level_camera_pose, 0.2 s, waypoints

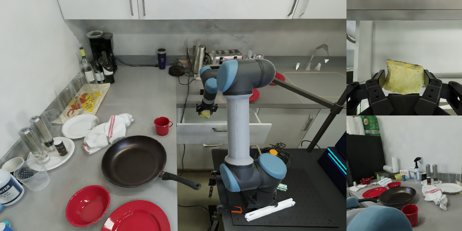R 214 793 1015, 0 95 32, 100 0 0, 64. Camera 801, 0 62 78, 100 0 0
R554698504500595532600500500064

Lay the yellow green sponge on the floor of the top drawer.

R553716511500595533600500500024
